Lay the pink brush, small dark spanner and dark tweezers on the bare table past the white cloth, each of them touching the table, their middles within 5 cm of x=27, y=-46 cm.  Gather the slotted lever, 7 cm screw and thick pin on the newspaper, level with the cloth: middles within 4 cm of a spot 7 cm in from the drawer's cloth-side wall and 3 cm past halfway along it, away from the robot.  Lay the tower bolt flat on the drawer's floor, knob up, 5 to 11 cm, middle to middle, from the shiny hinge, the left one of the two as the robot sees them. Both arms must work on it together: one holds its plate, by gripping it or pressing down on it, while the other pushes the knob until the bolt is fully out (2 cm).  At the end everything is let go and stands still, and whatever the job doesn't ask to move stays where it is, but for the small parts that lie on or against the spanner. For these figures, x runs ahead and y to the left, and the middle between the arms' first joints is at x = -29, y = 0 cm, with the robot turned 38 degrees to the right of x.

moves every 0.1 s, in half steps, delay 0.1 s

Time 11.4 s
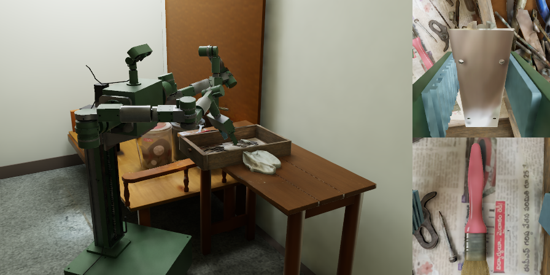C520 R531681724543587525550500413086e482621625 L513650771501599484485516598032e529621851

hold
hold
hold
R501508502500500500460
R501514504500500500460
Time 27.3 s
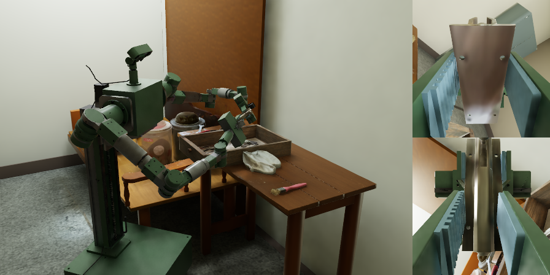C520 R542649721536484592553585494024e464678591 L550646725497494400446416507032e508655868

R498502505
R498502505
R500502506e498510511
R500500500
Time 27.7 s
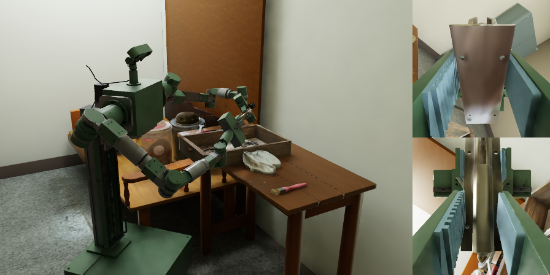C520 R542650723537484592553585493024e464678592 L550646725497494400446416507032e508655868

R500500500
hold
hold
R500500500500500500477
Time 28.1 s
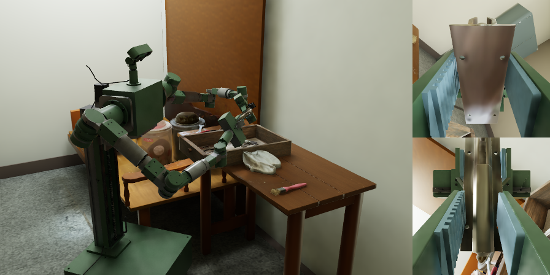C520 R542650723537484592553585493024e464679593 L550646726497494400446416507032e508655869

R500500500500500500477
R500500500500500500487
R500500500500500500487
R500500500500500500487
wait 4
L500500500500500500525
L500500500500500500525
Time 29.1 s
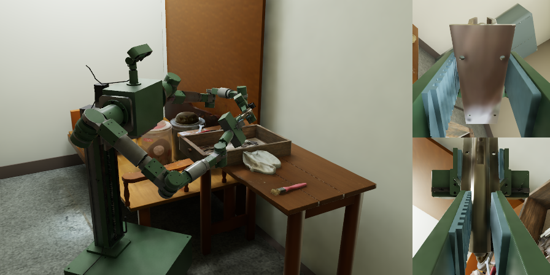C520 R542650723537484592553585493014e464679593 L550646726497494400447416507035e508655869

L500500500500500500518
hold
hold
hold
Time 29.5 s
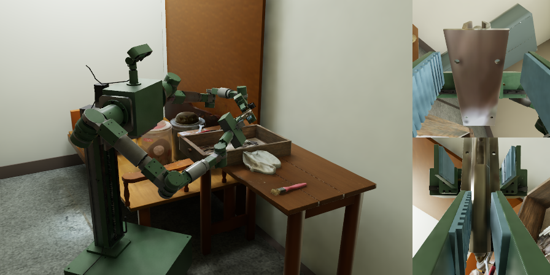C520 R542651723537485592553585493014e463680593 L550646726497494400447416507056e508655869

L502498512
L506496523
L505498519
L497486527e480518509
L491472539e470516517
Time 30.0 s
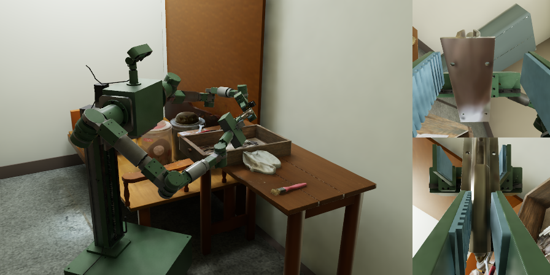C520 R542651723537485592553585493014e463680593 L551644728497493400446416507056e507654870

L487462562500500500460
L483448581500500500460
L492468548500500500461
L500494511500500500479e492504503
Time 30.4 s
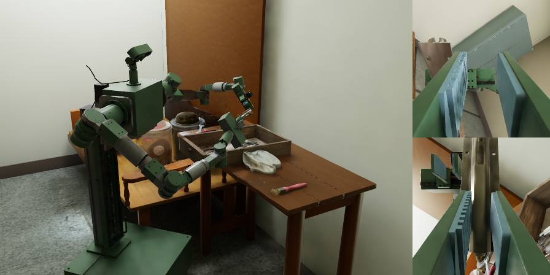C520 R542651723537485592553585493014e463680593 L548635741497493400445417508022e498653877

L500502500500500500495
L498502501
hold
L494506496503504497500e505500496
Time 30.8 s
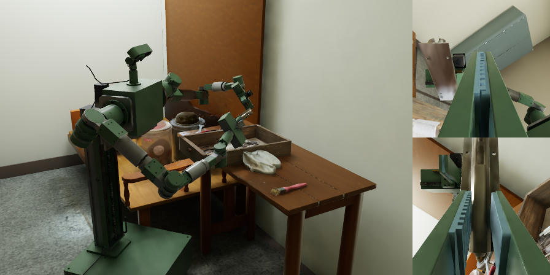C520 R542651723537485592553585493014e463680593 L548634743497493400445417507000e497653877

L482518485508510486500e517502489
L468536476515520471500e531500480
L459556470523528458500e547496470
L457572471529536447500e557488462
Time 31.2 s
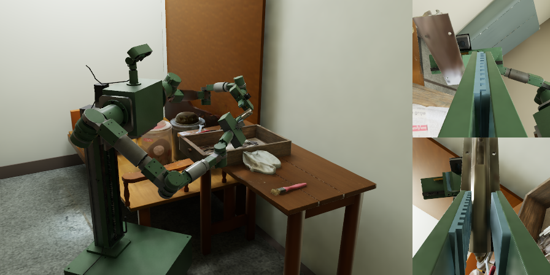C520 R542651723537485592553585493014e463680593 L543641740485504401434425507000e502652874

L463588481538542439500e565478455
L477596496542544436500e568468452
L499598515548546433500e568456447
L524590536553546434500e566444446
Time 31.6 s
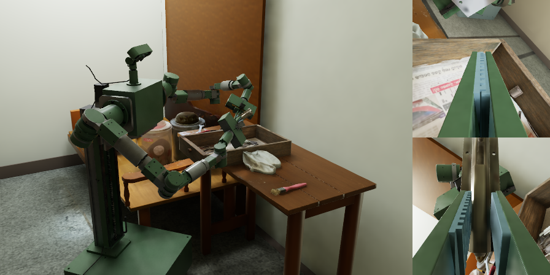C520 R542651723537485592553585493014e463680593 L536662738466544417410459515000e515647865

L547572553552544438500e558434449
L564548564552538445500e549432452
L572524569550530450500e538434458
L568506565542524459500e526440467
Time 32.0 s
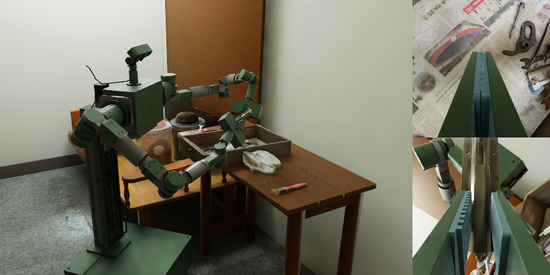C520 R542651723537485592553585493014e463680593 L545676748471582450407488533000e526635855

L555494552532516471500e518454474
L533490531520508484500e509472484
L512496509507504495500e504490492
hold
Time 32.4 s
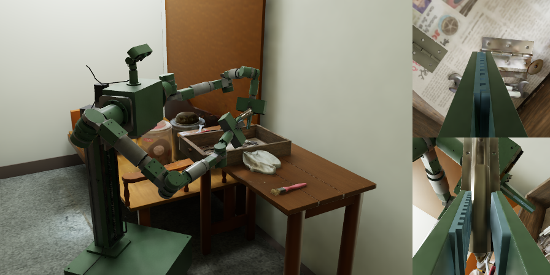C520 R542651723537485592553585493014e463680593 L556676759486596475410499544000e530625850

hold
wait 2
R492502514495496498490e508492504
R473508548484488491490e524468514
R449522587470478481490e544436528
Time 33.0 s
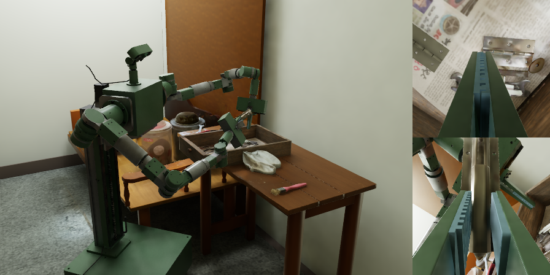C520 R541652725535487593554584491014e465677595 L557676759487596475411499545000e530625849

R431544608452470475490e557406541
R428574605438466469490e562382552
R441600579427468463490e557364562
R468620541419476459490e546358566
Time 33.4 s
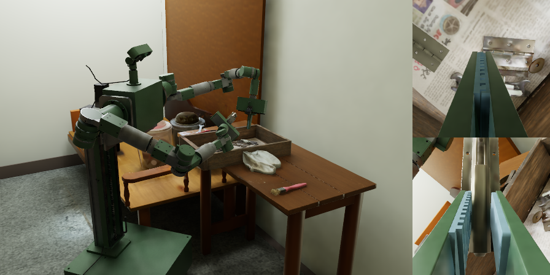C520 R526665746513522597572565476014e476657604 L557676759487596475411499545000e530625849

R506622498417484458490e531358572
R539602462421490459490e517370570
R560570444431498461490e506390564
R560538444449502470490e499416549
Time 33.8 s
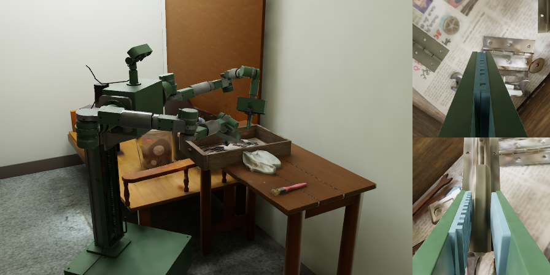C520 R530691743518570569589519458014e483629617 L557676759487596475411499545000e530625849

R541514462470502481490e496450529
R516502486488500491490e498482511
hold
hold
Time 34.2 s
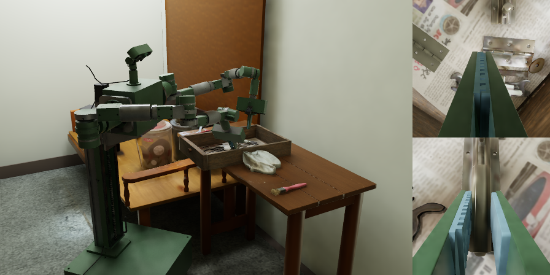C520 R537694736527580554589500455014e482619623 L557676759487596475411499545000e530625849

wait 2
R500504500
R500506500
R500506500
R501506502
R501506502
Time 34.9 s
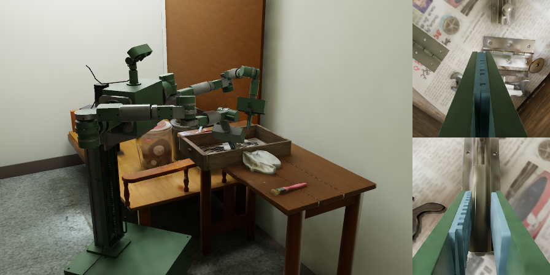C520 R537694737527580554589500455014e482619623 L557676759487596475411499545000e530625849

R500506500e501520497
R500508500e501522496
R500508500
R500506500
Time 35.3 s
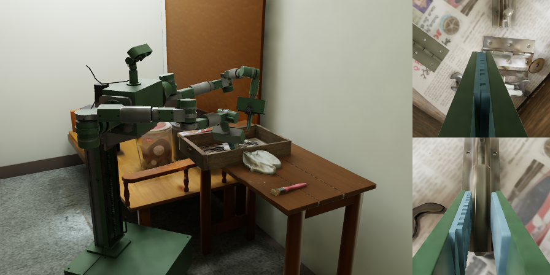C520 R536696737527580554589500455014e483623623 L557676759487596475411499545000e530625849

R499506503
R499508503
R500506500
R500504500e501518496
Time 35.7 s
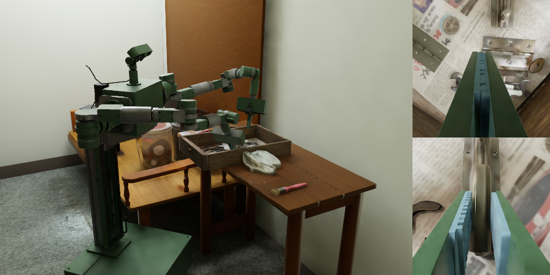C520 R537698737527580554589500455014e483624623 L557676759487596475411499545000e530625849

R500506500e501520496
R500508500
R500506500
R500506500
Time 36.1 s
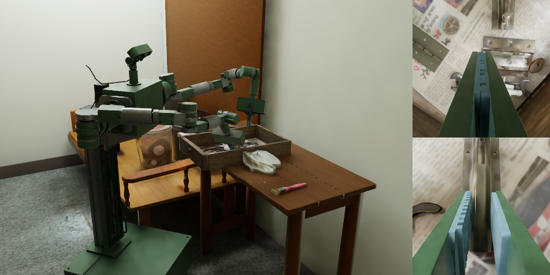C520 R537698738527579555589500455014e483626623 L557676759487596475411499545000e530625849

R499508498
R499508498
R500508500e499518498
R500508500e499522498
